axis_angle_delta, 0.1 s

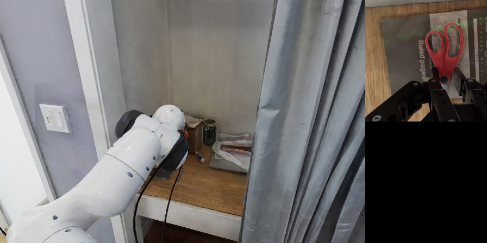R 681 318 38, -7 19 -98, 97 24 -2, 25. Camera -72 -339 771, 74 52 -43, 57 -82 -2

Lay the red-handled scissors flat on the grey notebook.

position: 1.1 -0.4 -1.3; rotation: -0.56 -0.77 -0.30 1.7; gripper: 0.0
